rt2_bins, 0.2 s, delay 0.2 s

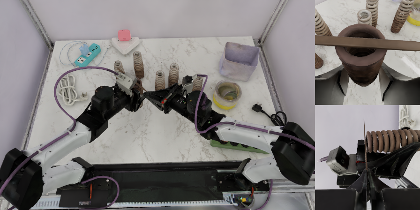R 246 57 259, 63 78 -3, -1 -3 -100, 3. L 298 103 181, 76 -60 -24, -62 -79 0, 47. Camera -184 15 936, 49 1 -87, 2 -100 -1

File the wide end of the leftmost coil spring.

0 123 123 128 129 127 128 255 128 129 128 128 128 129 247
